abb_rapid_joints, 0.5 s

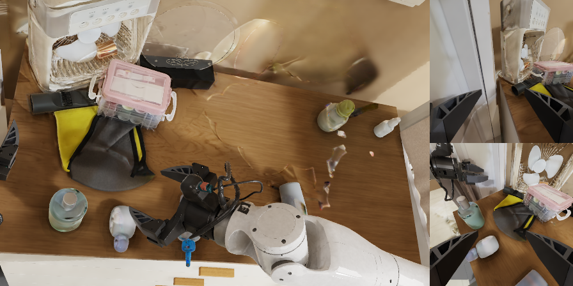R joints -16 -39 14 -132 108 43 -34, 363 45 104, 42 64 -64, 82 -58 -5, 88. L joints 93 -82 -125 -127 6 48 -53, 463 330 99, 93 -21 -29, -23 -97 -3, 90. Camera 131 207 873, 39 -31 -87, 1 -94 34
T_ROB_R: MoveAbsJ [-16.1,-38.5,14.0,-132.0,107.6,42.7,-34.4], vmax, fine, tool0;
T_ROB_R: g_MoveTo 88.4;
T_ROB_L: MoveAbsJ [93.3,-81.5,-124.9,-126.5,6.4,48.2,-53.5], vmax, fine, tool0;
T_ROB_L: g_MoveTo 89.8;

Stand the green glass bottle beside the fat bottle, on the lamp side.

T_ROB_R: MoveAbsJ [-16.8,-54.0,5.9,-131.0,98.7,36.7,-38.6], vmax, fine, tool0;
T_ROB_R: g_MoveTo 89.4;
